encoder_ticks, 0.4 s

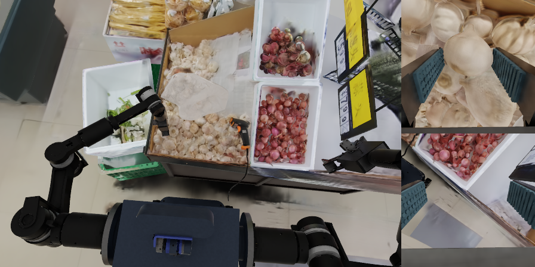R joints 51 -3 -110 101 123 -20, 300 -498 453, 29 -1 -96, 61 -77 20, 84. L joints 13 78 -60 109 -77 27, 504 156 42, 17 4 -99, 96 20 17, 56. Camera 54 -45 1295, 32 1 -95, 7 -100 1
2628,2013,795,3192,3444,1823,84,2201,2934,1362,3291,1176,2360,56

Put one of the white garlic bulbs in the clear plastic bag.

2628,2013,795,3192,3444,1823,84,2125,2806,1206,3222,1172,2272,51
